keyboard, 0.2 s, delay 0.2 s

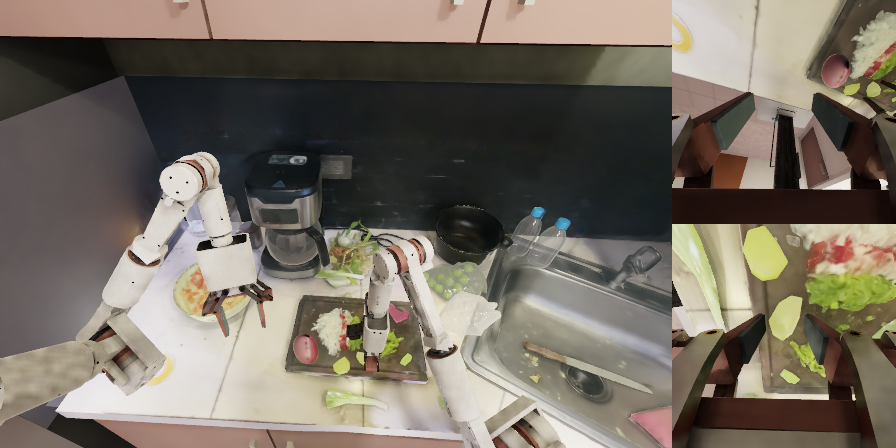R 78 660 317, 0 100 1, 8 -1 100, 44. L -177 517 310, 7 97 -25, 96 0 27, 63. Base. Camera 843, 0 64 77, 100 0 0

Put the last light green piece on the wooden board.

R> d3 r3 s2 l1 x1
